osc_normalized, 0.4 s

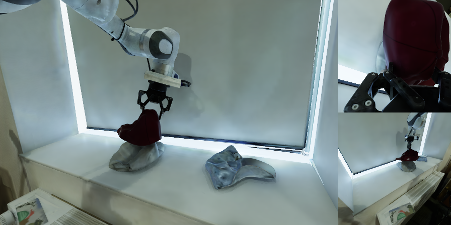R 690 -170 180, -12 27 -95, -33 90 30, 69. Camera 57 -441 339, 94 28 -21, 28 -96 -5

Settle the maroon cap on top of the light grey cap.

[-0.001, -0.003, 0.001, 0.000, 0.000, 0.000, 0.29]
